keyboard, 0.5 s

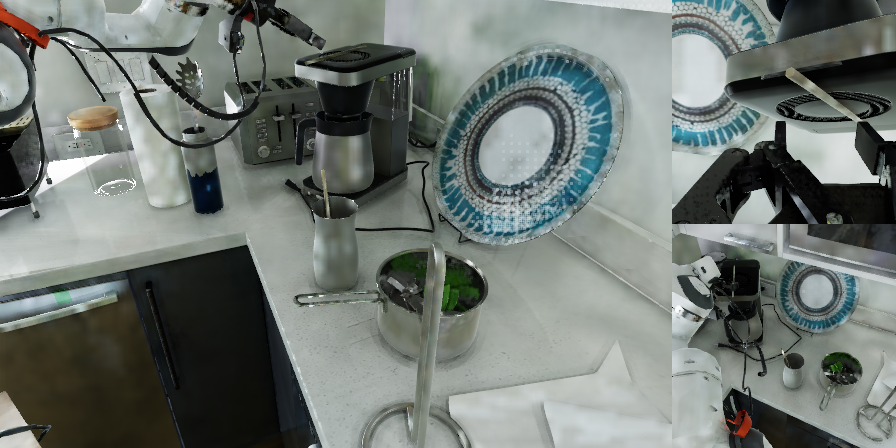R -46 162 1002, 78 56 29, -36 1 93, 54. Camera 545, -1 52 85, 100 2 0

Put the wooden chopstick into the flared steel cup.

> d4 f11 w2
